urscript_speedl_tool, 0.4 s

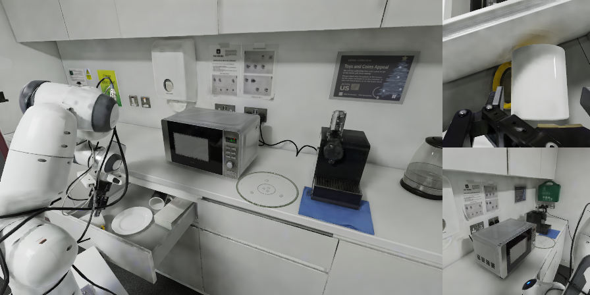R -598 682 786, -36 85 -37, -72 0 70, 87. Camera 580, 0 42 91, 100 1 0

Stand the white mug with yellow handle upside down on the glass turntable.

speedl(in_tool([-0.002, 0.001, 0.000, 0.00, 0.00, 0.00]), a=5)
rq_move(0)
